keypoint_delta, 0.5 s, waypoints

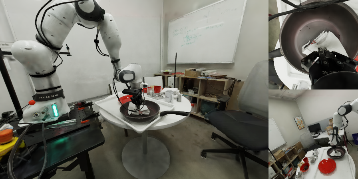R 10 365 726, 2 100 -1, -80 2 60, 10. Camera 415, -2 28 96, 100 5 0

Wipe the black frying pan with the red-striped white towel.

R463504524487501510503499498
